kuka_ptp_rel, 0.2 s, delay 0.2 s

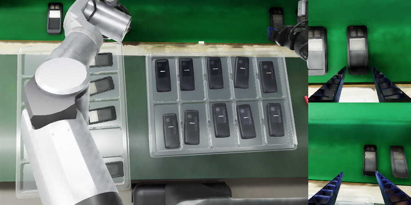R joints -26 -28 14 -87 -19 55 -72, 533 -252 76, 69 6 -72, 8 -100 0, 73. L joints -65 40 -79 -42 78 38 64, 552 279 17, 41 0 -91, 1 -100 1, 57. Camera 144 196 862, 18 -6 -98, -1 -100 6

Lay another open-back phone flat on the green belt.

R: PTP_REL {A1 2.36, A2 0.08, A3 1.75, A4 -4.31, A5 0.20, A6 -0.45, A7 -0.98}
R: GRIP(74.3)
L: PTP_REL {A1 0.26, A2 5.90, A3 -0.19, A4 -10.03, A5 -1.29, A6 3.25, A7 -11.69}
L: GRIP(56.0)
